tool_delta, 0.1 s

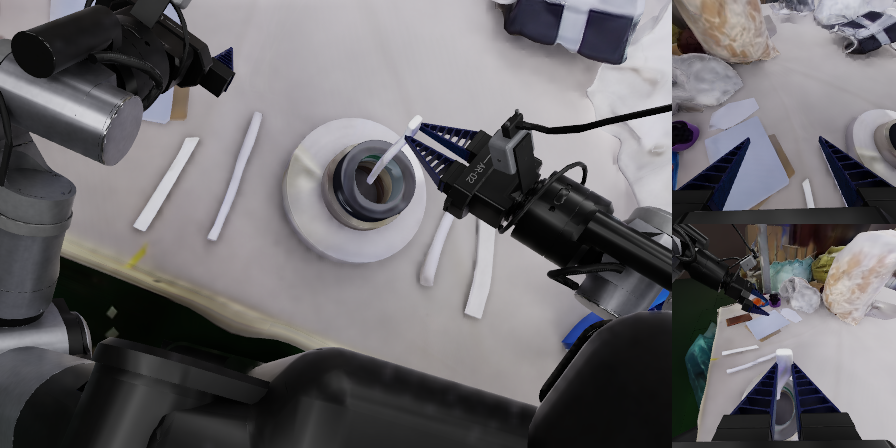R 276 571 207, -68 41 60, 65 -3 76, 21. L 6 653 350, 42 61 68, 85 1 -53, 103. Camera 849, 28 95 15, 96 -29 0

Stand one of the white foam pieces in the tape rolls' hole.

R466496515500499500493
